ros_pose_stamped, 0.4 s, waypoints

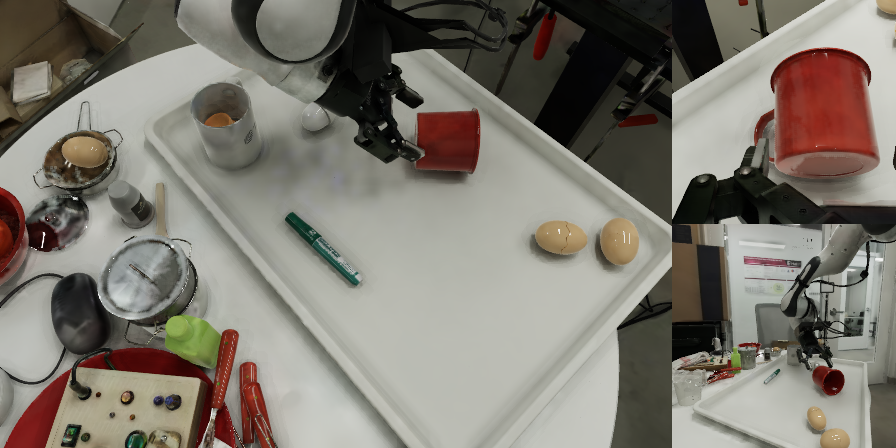R 480 -83 69, -56 57 -60, 72 70 0, 87. Camera 841 148 596, -30 -34 -89, -74 67 0
pose: {position: {x: 0.4796, y: -0.0825, z: 0.0692}, orientation: {x: -0.348, y: -0.824, z: -0.175, w: 0.411}}
gripper: {position: 0.0872}

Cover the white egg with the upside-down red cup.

pose: {position: {x: 0.4558, y: -0.0604, z: 0.0433}, orientation: {x: -0.357, y: -0.824, z: -0.175, w: 0.404}}
gripper: {position: 0.0874}
